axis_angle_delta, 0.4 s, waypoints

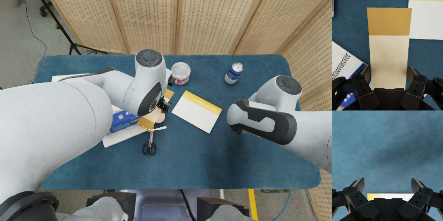R 411 -294 93, 0 3 -100, -89 46 1, 85. L 441 74 133, 0 0 -100, -44 -90 0, 66. Camera 147 17 839, 37 2 -93, 6 -100 1

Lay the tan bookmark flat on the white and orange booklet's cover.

right position: 0.0 0.0 0.0; gripper: 8.5
left position: 3.4 -14.9 -0.9; rotation: 0.02 0.11 -0.99 1.2; gripper: 5.2
